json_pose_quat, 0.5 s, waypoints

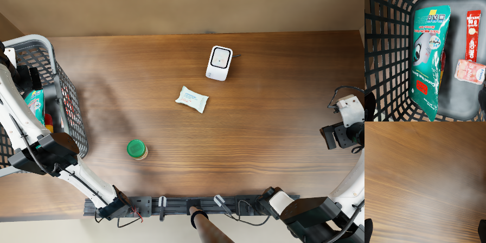R 235 -453 235, 47 -14 -87, 29 -90 31, 103. L 348 536 284, 10 40 -91, 35 -87 -34, 95. Camera 37 37 912, 31 0 -95, -1 -100 0
{"right": {"position": [0.235, -0.453, 0.235], "rotation": [0.119, 0.950, 0.183, 0.222], "gripper": 0.103}, "left": {"position": [0.348, 0.536, 0.284], "rotation": [0.193, -0.963, -0.167, -0.085], "gripper": 0.095}}

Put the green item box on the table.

{"right": {"position": [0.235, -0.453, 0.234], "rotation": [0.119, 0.950, 0.183, 0.223]}, "left": {"position": [0.377, 0.573, 0.127], "rotation": [0.218, -0.967, -0.128, -0.031], "gripper": 0.096}}
